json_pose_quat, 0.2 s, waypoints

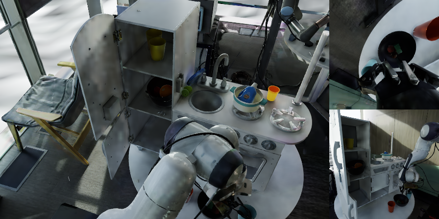R 470 -208 -334, 7 3 -100, 61 79 7, 40. Camera -215 -183 853, 68 26 -69, 36 -93 0
{"arm": {"position": [0.470, -0.208, -0.334], "rotation": [0.030, 0.322, 0.946, 0.025], "gripper": 0.040}}

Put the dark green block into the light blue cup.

{"arm": {"position": [0.465, -0.172, -0.320], "rotation": [0.010, 0.148, 0.989, 0.009]}}
